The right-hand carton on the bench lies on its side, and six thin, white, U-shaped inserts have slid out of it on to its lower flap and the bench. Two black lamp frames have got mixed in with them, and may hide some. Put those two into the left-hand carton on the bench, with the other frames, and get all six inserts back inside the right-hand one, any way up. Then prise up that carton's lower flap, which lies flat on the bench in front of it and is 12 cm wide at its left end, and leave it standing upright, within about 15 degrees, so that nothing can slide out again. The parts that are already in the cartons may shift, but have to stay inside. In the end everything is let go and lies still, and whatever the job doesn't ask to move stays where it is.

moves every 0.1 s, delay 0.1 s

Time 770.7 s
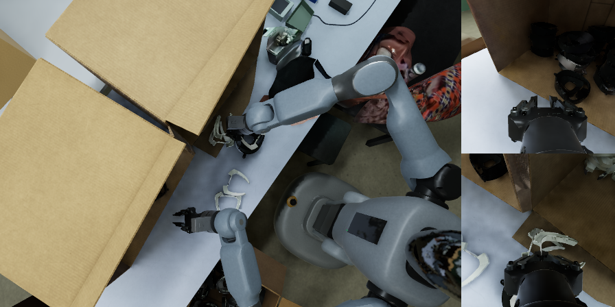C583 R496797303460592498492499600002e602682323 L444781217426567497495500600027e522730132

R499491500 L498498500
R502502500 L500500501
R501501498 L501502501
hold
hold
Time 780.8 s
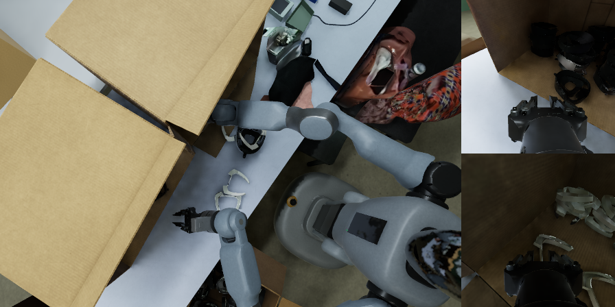C583 R446810328434574515502482598031e575714299 L444781217426567497495500600027e521728132

R503507497e502506502
R503507497e503506502
R503506498
R501504499
R500502499
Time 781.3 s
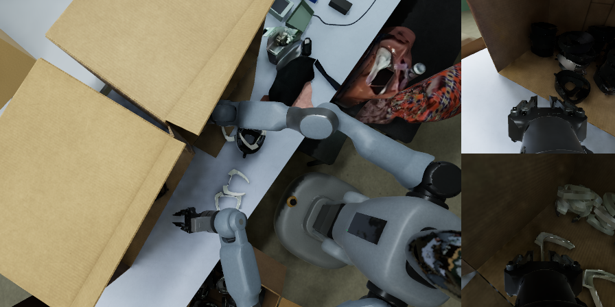C583 R447811327435574515502483598031e576715300 L444781217426567497495500600027e521728132

hold
hold
hold
hold
R508489499
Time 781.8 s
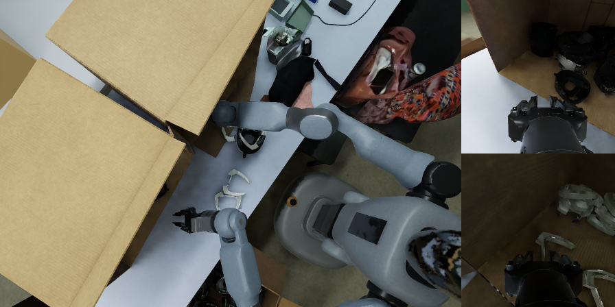C583 R447812327435575515502483598031e577712302 L444781217426567497495500600027e521728132

R515478497
R523460493499500501508
R530454487499500501508
R548465484498502499506
R560477480497504497500
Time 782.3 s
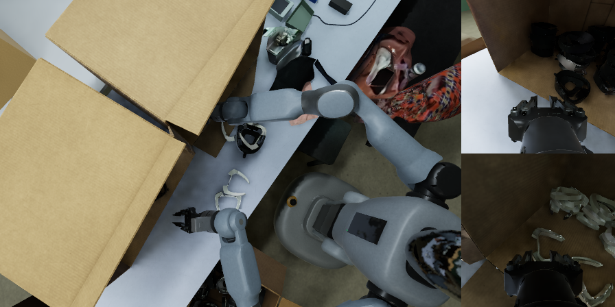C583 R460800327436575517505483598038e587699314 L444781217426567497495500600027e521728132

R567485479497505496500e548475535
R567484479497505497500e549482531
R567486479497505497500
R566487480497506497500
R567490481497506497500
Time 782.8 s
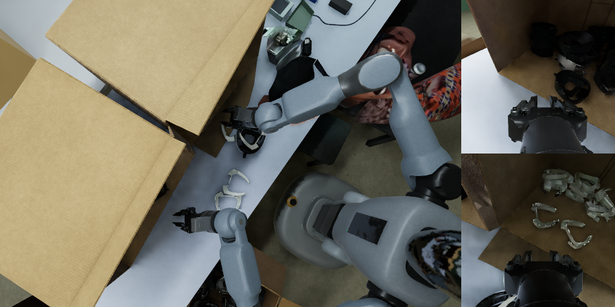C583 R494794321444580521517486598039e610687329 L444781217426567497495500600027e521728132

R568492483497506497500
R567495484498506497500
R566495484498506497500
R553497486498504498500e540505509
R539497489498503499500e532506507
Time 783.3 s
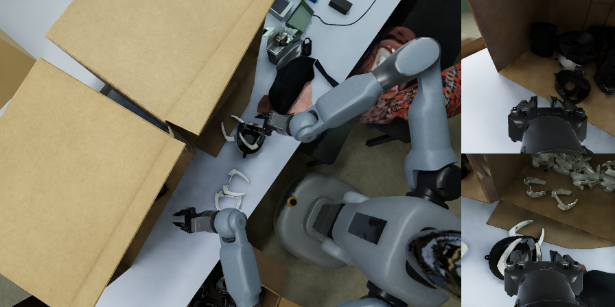C583 R528793315452584524528488595039e631684336 L444781217426567497495500600027e521728132

R519498494
R507499496
R498496500
R498496501
R498496501
R498496501
R498497501
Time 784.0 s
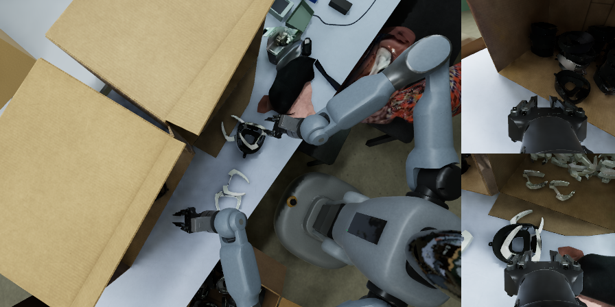C583 R536793313453585524529490595039e638685338 L444781217426567497495500600027e521728132

R499498501
hold
hold
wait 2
R494512501
R488524502
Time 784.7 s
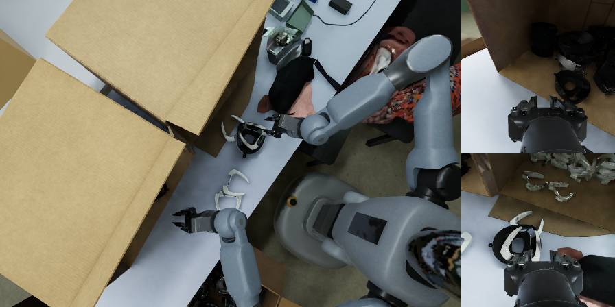C583 R535792313452585524530490595039e638685337 L444781217426567497495500600027e521728132

R489531504
R491529506
R493522505
R495518503
R498511501500499499460
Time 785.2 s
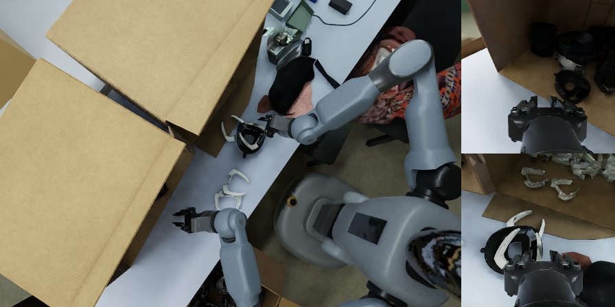C583 R529802315452584524530490595039e630689337 L444781217426567497495500600027e521728132

R501507499500499499460
R502505498500500499472
R502505498500500499486
R502505498500500499486
R503505498500500499486
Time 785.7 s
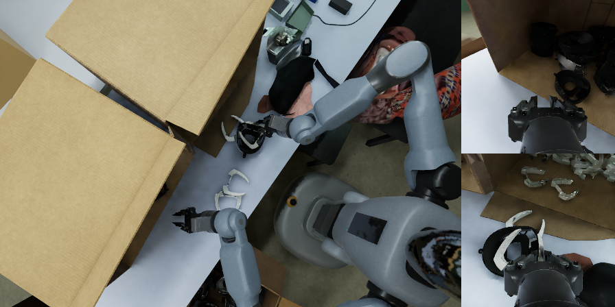C583 R529803316452584525530489595014e628689336 L444781217426567497495500600027e521728132

R503493498
R502481499
R499471500
R496466501
R497478500
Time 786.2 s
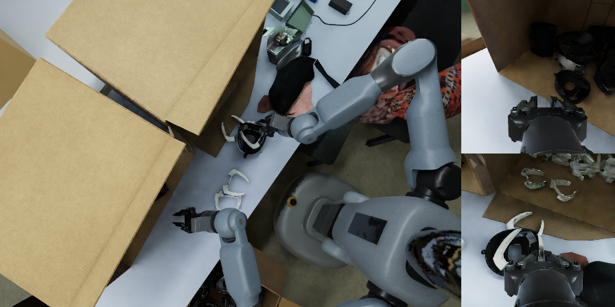C583 R530797315454585524530489595014e631687337 L444781217426567497495500600027e521728132

R497490500
R499497500
R499497500
R499497500
R499497501
R499498501
hold
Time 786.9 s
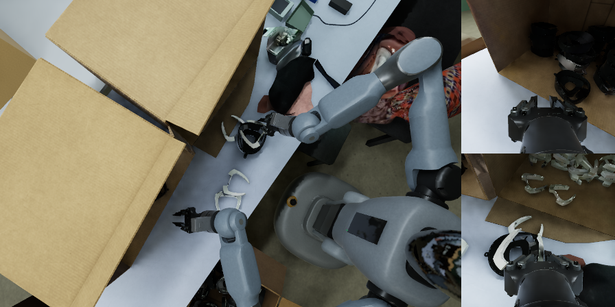C583 R529794315453585525530489595014e633685337 L444781217426567497495500600027e521728132

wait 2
R495498516499504500490
R490496531498507501490
R482497552498513502490
R480501563498516501490
R479506569498517501490
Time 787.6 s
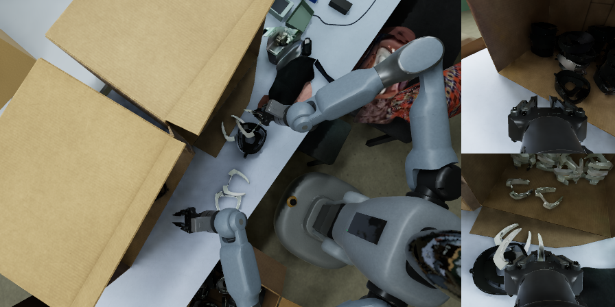C583 R524792333456585529544492589014e631686336 L444781217426567497495500600027e521728132

R481511568498517501490
R481514568498517501490
R481516568498517501490
R482518569498517500490
R482519569498517500490
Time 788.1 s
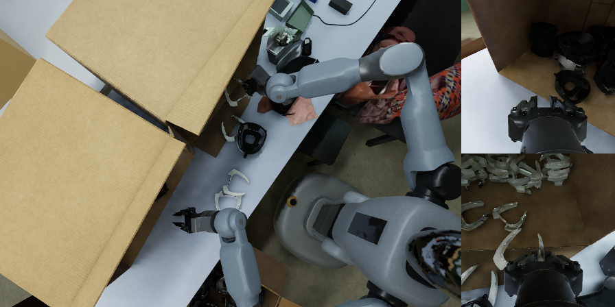C583 R514797362463585536566496575014e622690335 L444781217426567497495500600027e521728132

R482520569498517501490
R483521569498517501490
R489523555499514501490
R493523542500510501490
R500523522499505500490
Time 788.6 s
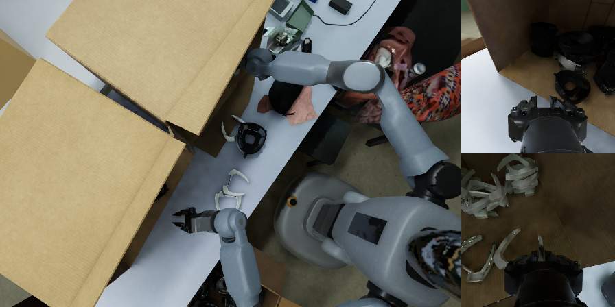C583 R505805391471586541582500557014e604703328 L444781217426567497495500600027e521728132

R502520509
R503514502500501499526
R502510498500500499526
R502507498500500499522
R503506499500500499507
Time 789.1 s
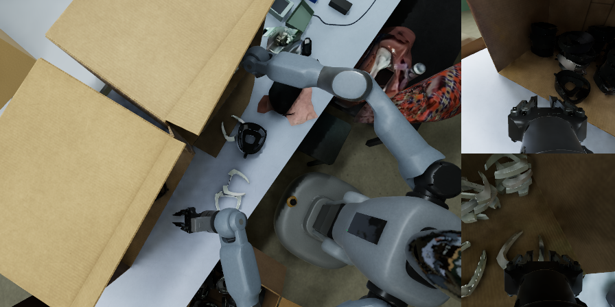C583 R504810395472586542584500554036e599709325 L444781217426567497495500600027e521728132

R503506499
R503506499
R502505499
R501503499
hold
